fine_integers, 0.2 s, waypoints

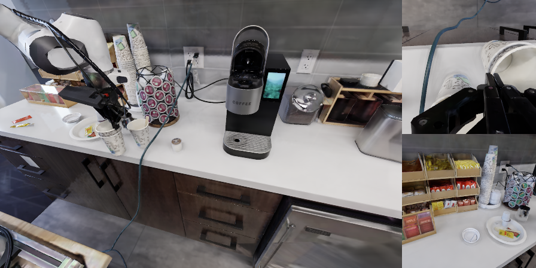R 444 -113 147, 0 10 -99, 0 99 10, 4. Camera 57 -590 495, 75 26 -61, 31 -95 -3
44447,-11347,14655,-2,31335,1571,408

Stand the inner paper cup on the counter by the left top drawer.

44269,-11345,19402,3,31426,1653,11
